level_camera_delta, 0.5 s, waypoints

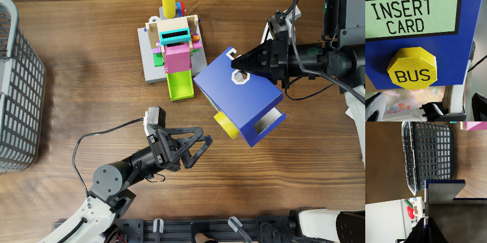R 104 524 270, -93 34 13, 34 94 -5, 3. L 35 596 148, 88 -29 37, -30 -95 -4, 80. Camera 903, 0 96 29, 100 0 0

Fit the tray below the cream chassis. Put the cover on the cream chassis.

R495469485510496504497 L500500500500500500501
